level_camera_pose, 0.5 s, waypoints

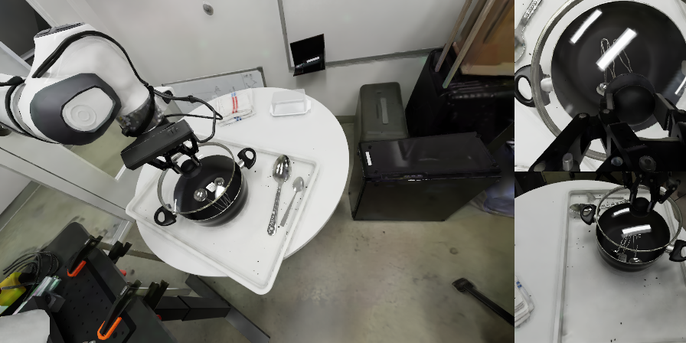R -302 382 321, -1 100 -1, -89 -1 -45, 46. Camera 604, -22 80 56, 97 26 0
R425595330499600499411499455046

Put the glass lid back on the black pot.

R424598331500600500411500455006
